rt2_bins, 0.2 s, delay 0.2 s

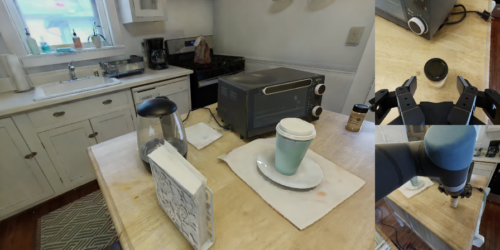R 376 -428 116, 57 10 -82, 18 -98 0, 65. Camera 310 470 400, 71 -53 -47, -63 -78 -6

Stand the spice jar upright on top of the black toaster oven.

0 133 129 121 128 128 128 61
